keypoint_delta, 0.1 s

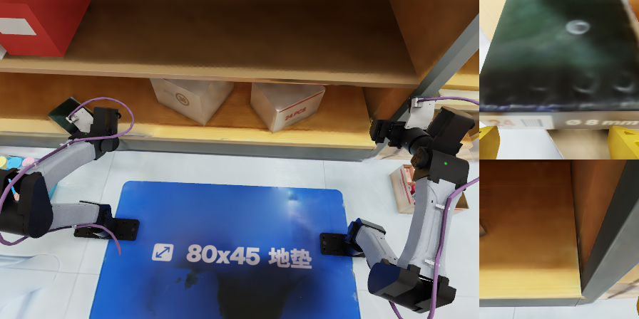R 439 602 438, 5 53 85, 100 -2 -5, 93. L -498 776 516, -69 50 52, 60 1 80, 63. Camera 914, 2 88 47, 100 -2 0

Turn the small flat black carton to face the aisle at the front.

L474495505527499512515500535
